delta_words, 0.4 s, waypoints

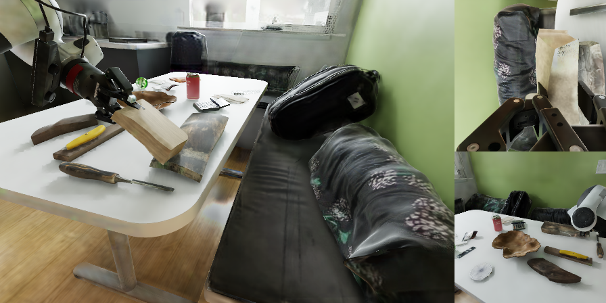R -201 178 489, 85 46 -27, -45 89 10, 37. Camera 302, 3 47 88, 100 -6 0

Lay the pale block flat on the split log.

R right 10 down 16 away 4 tipnear 2 ccw 1 tipright 7 close 37
